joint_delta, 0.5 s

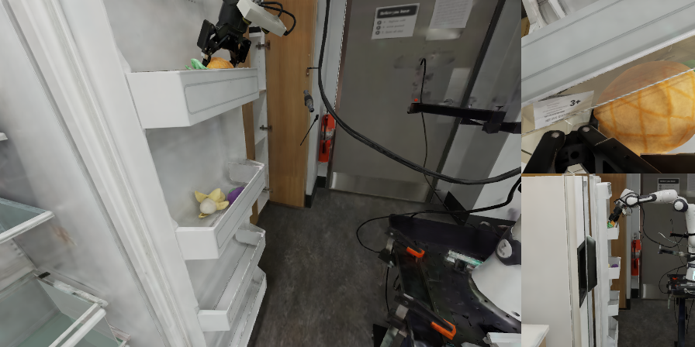R joints 0 10 -10 -91 12 129 5, 729 -93 408, 49 4 -87, 28 94 20, 82. Camera 374 457 413, 36 -82 -45, -92 -38 -4

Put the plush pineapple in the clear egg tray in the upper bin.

R503508499508486499512460
